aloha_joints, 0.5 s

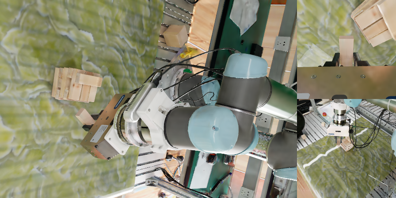R joints -8 -76 85 -89 -79 33, 550 102 120, -17 21 -96, -66 -75 -5, 24. Camera 1088 -54 665, -81 10 -58, -59 -18 79
[-0.131, -1.320, 1.477, -1.558, -1.385, 0.579, 0.22]

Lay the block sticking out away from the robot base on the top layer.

[-0.117, -1.324, 1.476, -1.573, -1.504, 0.221, 0.18]
